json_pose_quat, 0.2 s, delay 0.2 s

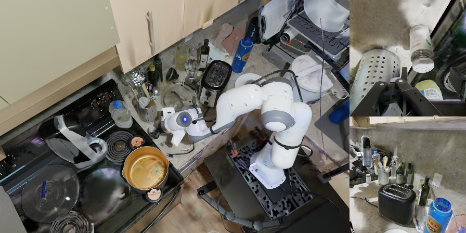R 418 486 98, 41 24 -88, -50 87 0, 62. Camera -120 665 1344, 40 -22 -89, -47 -88 1
{"arm": {"position": [0.418, 0.486, 0.098], "rotation": [0.238, -0.248, 0.937, 0.065], "gripper": 0.062}}

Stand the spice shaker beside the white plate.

{"arm": {"position": [0.427, 0.491, 0.081], "rotation": [0.230, -0.242, 0.941, 0.059], "gripper": 0.063}}
